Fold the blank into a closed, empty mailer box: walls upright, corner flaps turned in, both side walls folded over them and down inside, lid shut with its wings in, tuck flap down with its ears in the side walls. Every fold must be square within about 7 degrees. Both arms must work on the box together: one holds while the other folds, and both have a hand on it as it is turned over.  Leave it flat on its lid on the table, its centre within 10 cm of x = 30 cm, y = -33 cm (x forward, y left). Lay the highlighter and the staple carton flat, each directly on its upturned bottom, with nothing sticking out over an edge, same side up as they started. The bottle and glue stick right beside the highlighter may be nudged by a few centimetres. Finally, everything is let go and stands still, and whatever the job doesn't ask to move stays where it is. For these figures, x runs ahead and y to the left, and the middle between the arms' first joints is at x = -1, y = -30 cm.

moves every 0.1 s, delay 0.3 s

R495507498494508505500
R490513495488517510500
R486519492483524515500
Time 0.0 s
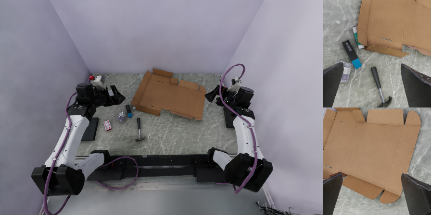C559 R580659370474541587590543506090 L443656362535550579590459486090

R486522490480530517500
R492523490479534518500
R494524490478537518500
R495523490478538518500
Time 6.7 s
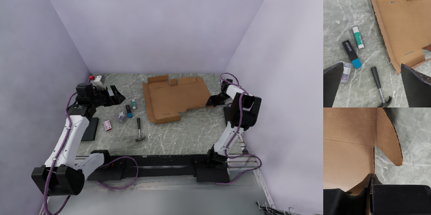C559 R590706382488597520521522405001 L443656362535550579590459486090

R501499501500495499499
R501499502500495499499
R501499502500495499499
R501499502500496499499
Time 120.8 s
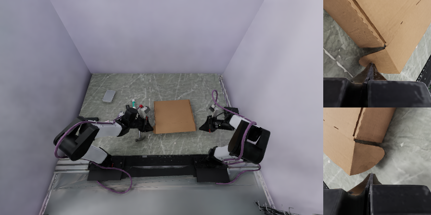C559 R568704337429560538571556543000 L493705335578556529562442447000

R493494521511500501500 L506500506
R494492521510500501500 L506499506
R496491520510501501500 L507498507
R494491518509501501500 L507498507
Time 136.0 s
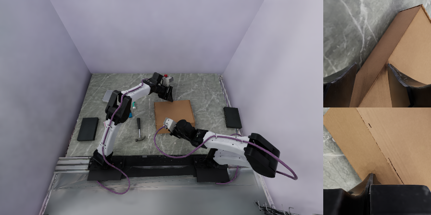C559 R523704335446565553543467584000 L522699390573565519560450437049

R499506508 L503503488
R499506509 L504503488
R500506510 L505504488
R500505510 L506503486
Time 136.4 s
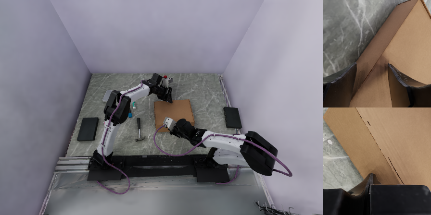C559 R522704336445564554543467584000 L521699387573566518561450438050

R501504512 L507504483
R501503514 L508504480496501500500
R501502515 L509505477495501500500
R502502514 L510505477493501500500
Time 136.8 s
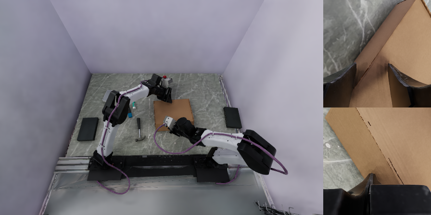C559 R522705338443564552542468585000 L520699388572566522562453437050

R503502513503502498500 L510506475492502500500
R503502512503502498500 L511506475491502500500
R503502511503502498500 L511506475491502500500
R504502511503502498500 L511506474490502500500
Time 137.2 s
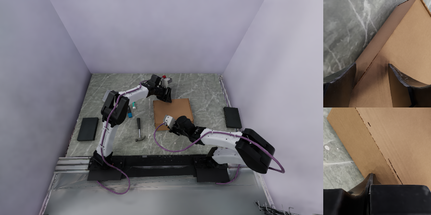C559 R521705339442564551541470586000 L520699388572565525563456436051

R504501511503502498500 L511506474490502500500
R504502511503502498500 L511506474490502500500
R504501511503503498500 L511506474490502500500
R503499511503503498500 L511506474490502500500
R503497511503503498500 L511506474490502500500
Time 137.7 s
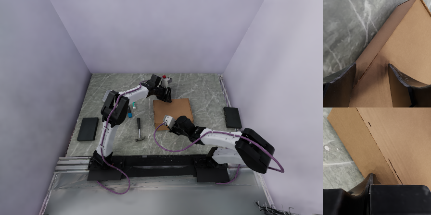C559 R521705339442564550541469586000 L520699389572565526563456435051

R502495511503503498500 L511506474490502500500
R502494510502503497500 L511506474490502500500
R502496510502503497500 L512506474490502500500
R502496510502503497500 L511506474490502500500
R502496511503503498500 L511506474490502500500
R502496512503503498500 L511506474490502500500
R502497513503503498500 L511506474490502500500
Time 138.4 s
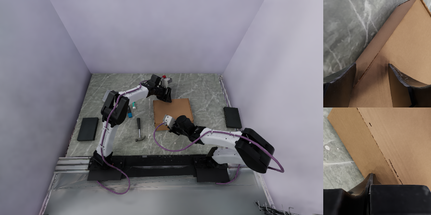C559 R521705339442565550540470586000 L520699389572565526563456435051

R502497514503503498500 L511506474490502500500
R502497514503503498500 L511506474490502500500
R502497514504503499500 L511506474490502500500
R502497514504503499500 L512506474490502500500
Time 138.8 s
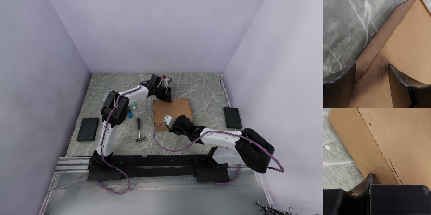C559 R521705339443565549540470586000 L520699389572565526563456435051

R502497514504503499500 L512506474490502500500
R502497514504503499500 L512506474490502500500
R502497514504503499500 L511506474490502500500
R502496514504503499500 L512506474490502500500
R502497514504503499500 L511506474490502500500
R502495514504503499500 L511506474490502500500
R502493514504503499500 L512506474490502500500
R502491514504503499500 L512506474490502500500
R502490515504503499500 L511506474490502500500
R502488515504503499500 L511506474490502500500
R502486515504503499500 L512506474490502500500
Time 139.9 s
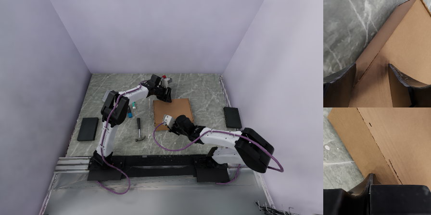C559 R521705339443566549540470587000 L519699389572565526563456435051

R502486515505503499500 L512506473490502500500
R502487515505503499500 L512506474490502500500
R502487516506504500500 L511506474490502500500
R502487516506504500500 L511506474490502500500
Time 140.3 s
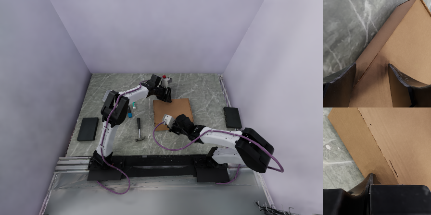C559 R521705339443567548540471587000 L519699389572565526563456435051

R502487516506504500500 L512506474490502500500
R502487516506504500500 L512506474490502500500
R502487516506504500500 L512506474490502500500
R502487516506504500500 L511506474490502500500
R502487516506504500500 L511506474490502500500
R502487516506504500500 L512506474490502500500
R502486516506504500500 L511506474490502500500
R502485517506504500500 L511506474490502500500
R502483517506504500500 L512506474490502500500
R502482517506504500500 L512506474490502500500
R502481518507504500500 L512506474490502500500
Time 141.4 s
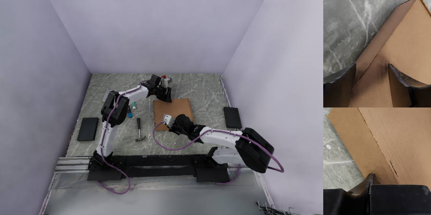C559 R521705339443567547539472587000 L519699389572565526563456436051

R502480518507504501500 L511506474490502500500
R502480518507504501500 L511506474490502500500
R502480518507504501500 L511506474490502500500
R501481518508503501500 L511506474490502500500
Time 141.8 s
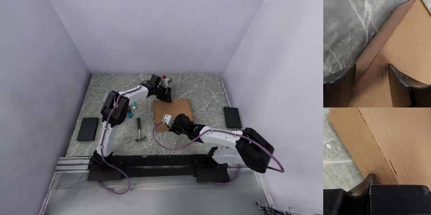C559 R521704339444568547539472588000 L520699389572565526563456436051

R501481518508503501500 L511506474490502500500
R500481517508503501500 L511506474490502500500
R500481517508503501500 L511506474490502500500
R500481517508504501500 L511506474490502500500
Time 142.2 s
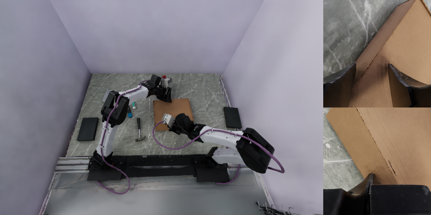C559 R521704339444569547539472588000 L520699389572565526563457436051

R501481517508504501500 L511506474490502500500
R501481517508504501500 L511506474490502500500
R500481517508504502500 L511506474490502500500
R500486513508504501500 L508505480490502500500
R500491508508504501500 L506505485490502500500
R500496503507505501500 L503505491490502500500
R499500498507505501500 L501505496490503500500
R502499494506505502500 L503505497491502499500
R505498489504504502500 L503506497492502498500
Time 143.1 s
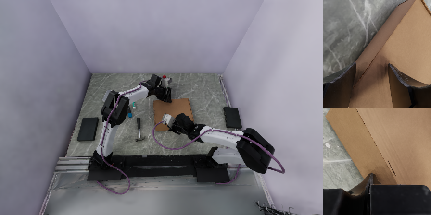C559 R521704339445569547539471587000 L519699388571565526563456436051

R505503488501503503500 L504505497494501497500
R503508488499502503500 L504504500496500497500
R501515487497501502500 L504503503497500497500
R500519486496501501500 L505503504498499497500
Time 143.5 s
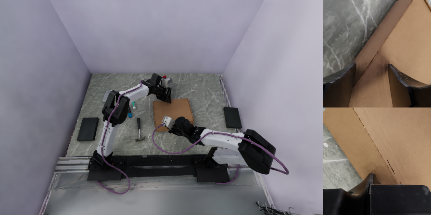C559 R522703338447565554541464584000 L519699387570568520563454437051

R501518490496501501500 L504503504498499497500
R501516493495501500500 L504503504499499497500
R502513497495500500500 L504503501
R502510500494500500500 L504502499
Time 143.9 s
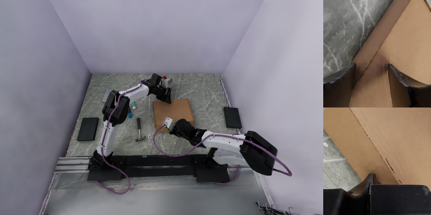C559 R522704337446562557543463582000 L519699386571568518562452438051

R502509502494500499500 L504502495
R502507503495500499500 L503502492
R502506504495500498500 L502503488
R502504506496500498500 L502503484
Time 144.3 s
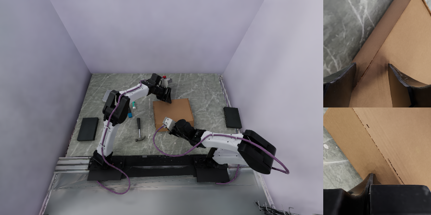C559 R522704338445561557544463582000 L519699387572567518561451438051

R502502507496500498500 L501503482497500502500
R502501509498500498500 L501503480496500503500
R502500509 L501504479496500503500
R502499511 L501504477495500504500
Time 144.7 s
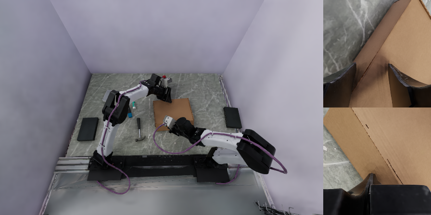C559 R522704339444563555544466583000 L520699388574564520560451437051

R501497513 L501504475495500504500
R501496514501501497500 L501504475494500504500
R501496513502501498500 L501504474494500504500
R502496513503501498500 L501503474493500504500
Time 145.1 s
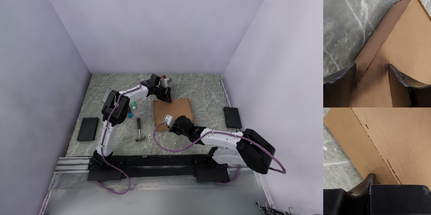C559 R521704339444564552543469585000 L520699388574563522560452436051

R502496513504502499500 L501504474493500504500
R501496512504502499500 L502504474493500504500
R501496512504502499500 L502503474493500504500
R502496512504502499500 L502504474493501504500
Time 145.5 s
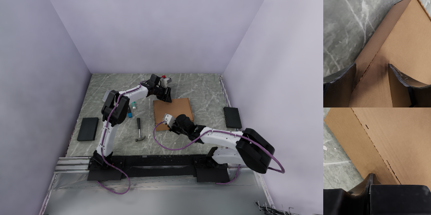C559 R521704340444566550542470586000 L520699389575563523560452435051

R502496512504502499500 L501504474493501504500
R501496512504502499500 L502504473493501504500
R502496512504502499500 L502504473493501504500
R502496512504502499500 L501504474493501504500
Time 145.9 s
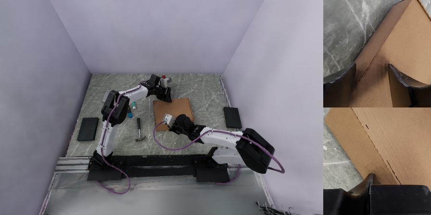C559 R521704340444566550542470586000 L520699389575562523560452436051

R501497509504502499500 L501502480493501504500
R501498505504502499500 L501501487493501504500
R500499501504502499500 L501500494493501504500
R500500497504503499500 L501499500493501504500
R501497490509499496500 L499493504494501503500
R502495483512496493500 L498485509497501502500
R502495483510496494500 L497484508
R502495485508496495500 L494479505
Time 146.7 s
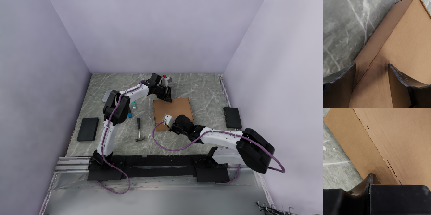C559 R522704340446565553542466584000 L520699389573566519561450438051

R505501489505497494500 L492474503504500500500
R507505487503497494500 L491470503505500499500
R505506485502496494500 L490467503506500499500
R505507486501496494500 L489465503507499499500
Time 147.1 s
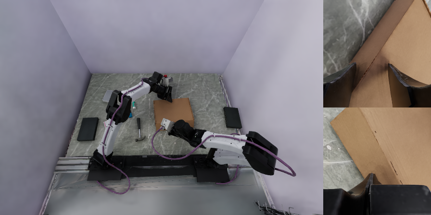C559 R521700337447560559538454580000 L521700388572568514562448441051

R506507487500496495500 L488463503508499499500
R506508487500496494500 L488460504509499498500
R506508486499496495500 L489458506510499498500
R505508486499496495500 L490457508510499497500
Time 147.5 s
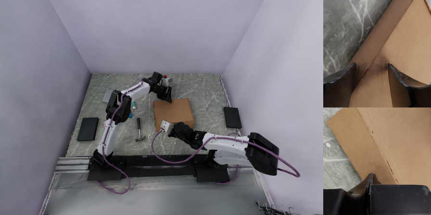C559 R521699336447559561535450579000 L520700387571569512562447442051

R505510487498497496500 L492458510511499497500
R505511489498498496500 L493461511511499497500
R505511489497498496500 L494462511511499497500
R504510490497498497500 L494463512512499497500
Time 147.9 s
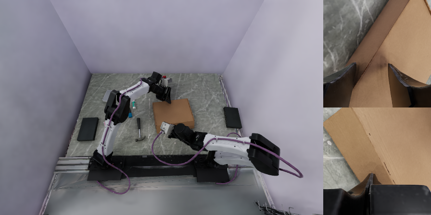C559 R521698335447558562533447578000 L518698385570570511563446443051

R504510490496498497500 L494463512512499497500
R504509491497498497500 L494462512512499497500
R502506494497498498500 L495464512511499497500
R500504496 L497470511510499497500
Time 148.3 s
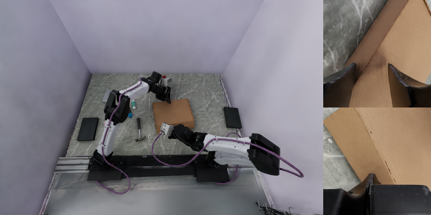C559 R522699334448559562531446578000 L518698385570571511563446443051

R499501498 L499482508507500498500
R498500498 L501495505504500500500
R498500499 L501504503
R498500499 L501506502
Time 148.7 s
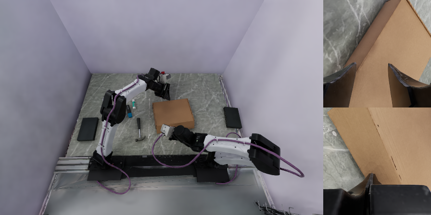C559 R523700333449562560529446579000 L516689387572567516561449440051

L502505501
L502505501
L502505500
L502505500
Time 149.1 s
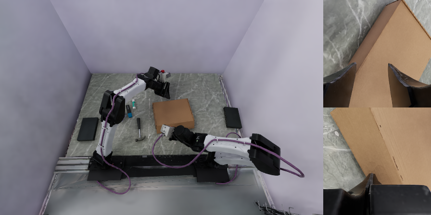C559 R523701332448562559528447580000 L516687388572567518562451438051

L502505500
L502505499
L502505499
L502505499
L501504500
L501502500
hold
L501497500
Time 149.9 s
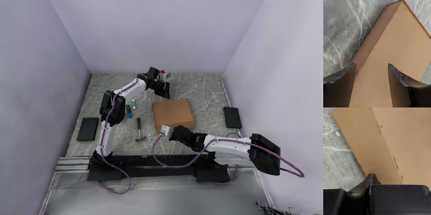C559 R523701332448562559528448580000 L516688388572567518562451438051

L501496500
L500497500
R499499501506497497540 L496496488501499499460
R498498502511494493540 L491495476501498499460
R498498503517491489540 L486496465501497500460
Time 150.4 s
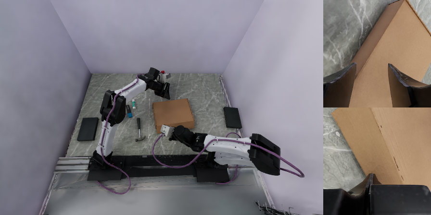C559 R523701332448562559528448580000 L516689388571568518562451439051

R499497505520490486540 L485486462504496499487
R500496507522490485540 L490476466508496497494
R500494509523490485531 L491477467508495496500
R500492509524489485509 L490482467507495497500
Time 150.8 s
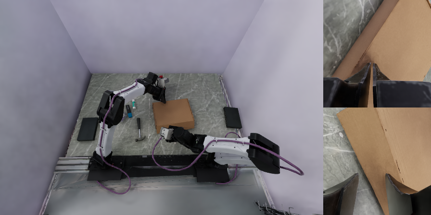C559 R521701331447560559521442578048 L512695380569570516564450441003

R500492509524490485500 L489489467506495498500
R500491508519493488500 L492491478504495498500
R499491509519493488500 L493494482504496498500
R499492509519492489500 L494497485504496498500
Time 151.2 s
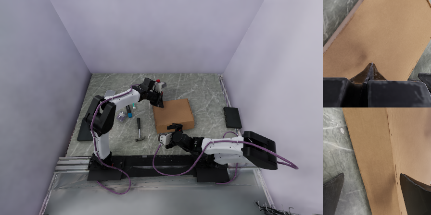C559 R521701331447556564502425567085 L508691367570569521565453441000

R500494507516494490500 L493500486503496499500
R500496506514495491500 L495502489502497499500
R498493506512496494500 L499502496503498498500
R499494506511497495500 L499505498503498498500
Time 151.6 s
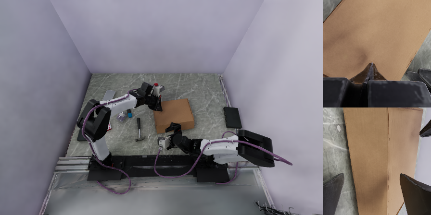C559 R520701332446552567491418557085 L506692363569568524566453441000

R501496505509498495500 L498507496
R501496505508499496500 L498506496
R500498506506499497500 L498506497
R500501506505500497500 L499507497
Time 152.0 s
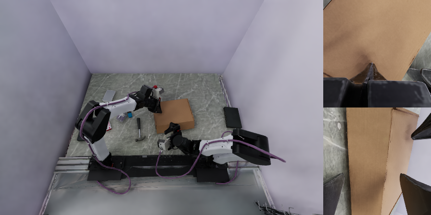C559 R520701333446549568484414549085 L506694361569567526566454441000

R500503507504500497500 L499509496
R500502506503500498500 L498510496
R501499506503500499500 L498510495
R501498505 L497509495
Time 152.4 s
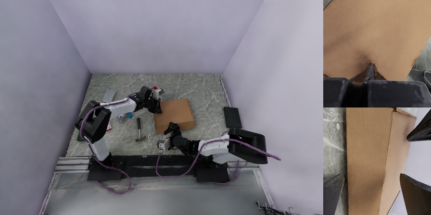C559 R519701334445548569482413546085 L506695362570566527566454440000

R501499503 L497509495
R501500502 L497509494497499501500
R502501502502500497500 L497509494497499501500
R502501502 L497509494497499501500
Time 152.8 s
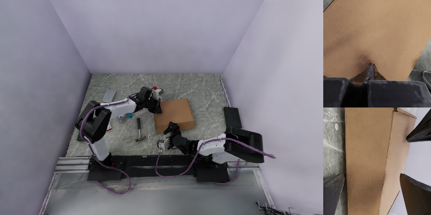C559 R519701335446547570483412545085 L506695362571565528566455440000

R501500502 L497508495
R501499502 L498506496
R501499501 L498506496
L497506496
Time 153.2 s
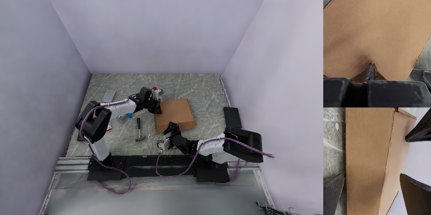C559 R519702335446547570481412544085 L506696361571565528566454440000

L497506496
R500500500 L497506496
R500501499 L497506496
R500502498 L497507496
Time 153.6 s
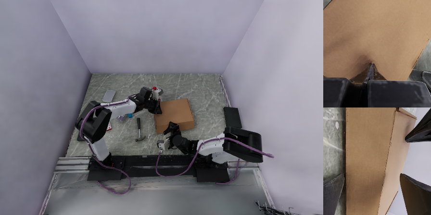C559 R519702335446547570480412544085 L506696362571565528566453441000

R499503497 L497507496
R499502500 L497507496
R498501503 L497508496
R498500507 L497508496498500503500
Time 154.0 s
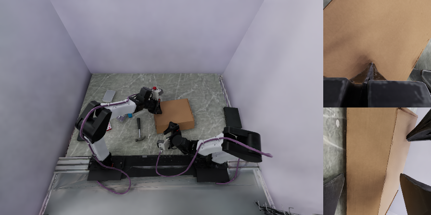C559 R520702335447547571480412543085 L506696362571564528566453441000

R497499509 L497508496498500503500
R496498507 L497508496498500503500
R493497502499497502500 L497508496498500503500
R491495498499496503500 L497508496498500503500
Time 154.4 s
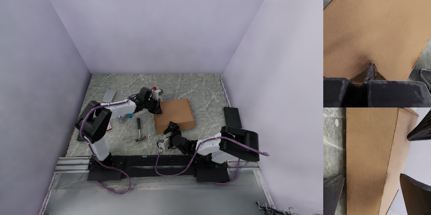C559 R520703336449547572480412543085 L507696362571564528566453441000

R491493497499496503500 L497507496
R491492496499496503500 L497507495
R491490494499496503500 L497507496
R493489492499497502500 L497507496
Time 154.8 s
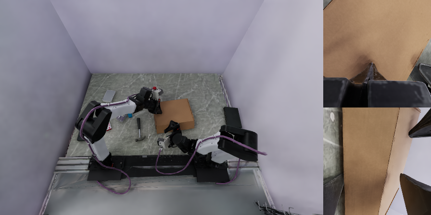C559 R521703338450547572480412543085 L507696362571564528566453441000

R494488491499497502500 L497507496
R495483490499498502500 L497507495
R496478490 L497507495
R496475491 L497507495
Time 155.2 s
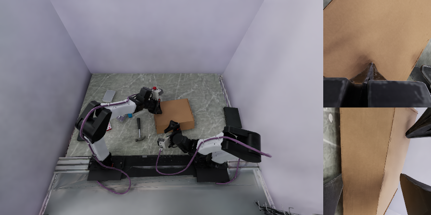C559 R521701337448547571479412543086 L507696362571564528566453441000

R496475494499501503500 L497507496
R496476498500502503500 L497507496
R496480500500502503500 L497507495
R496480501501503504500 L497507495
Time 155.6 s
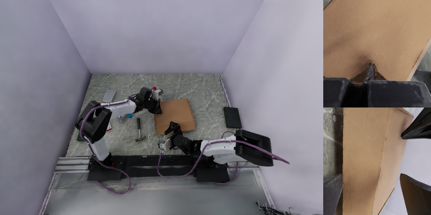C559 R521698333446549569477413544086 L507696362571564528566453441000

R495479502501502504500 L497507495
R495478502501502504500 L497507495
R495476502501502505500 L497507495498500502500
R495476502502502505500 L497507495498500502500
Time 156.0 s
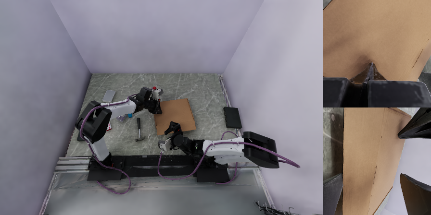C559 R521695332447550569476414545086 L507696362571564528566453441000

R496481501501502504500 L497507495498500502500
R497488501 L497507495498500502500
R498493500 L497507495498500502500
R498494499 L497507495498500502500
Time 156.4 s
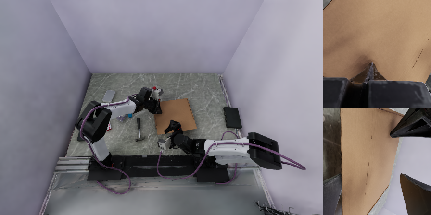C559 R520691333446547570480412543086 L507696362571564529566454441000

R498494499 L497507495498500502500
R498494499 L497507495498500502500
R498494499 L497507495498500502500
R498495499 L497507495498500502500
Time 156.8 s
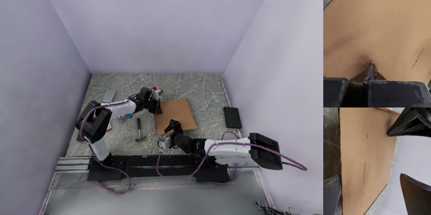C559 R520690333447547570479412543086 L507696362571564529566454441000

R499497499 L497507495498500502500
L497507495498500502500
L497507495498500502500
L497507495498500502500
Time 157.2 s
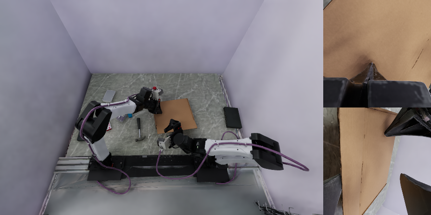C559 R520689333447547570481412544086 L507696362571564529566454441000

L497507495498500502500
R498497500502500502500 L497507495498500502500
R496493500503500504500 L497507495498500502500
R495489500504501506500 L497507495498500502500
R494487500504501508500 L497507495497500502500
R491487503504501509500 L497507495498500502500
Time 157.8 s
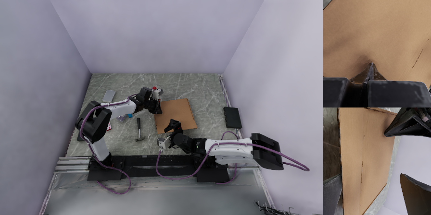C559 R520688333447547570481412544086 L507696362571564529566454441000

R488488505504501509500 L497507495498500502500
R485490507504501508500 L497507495498500502500
R484492508504501507500 L497507495498500502500
R481493506504501506500 L497507495497500502500
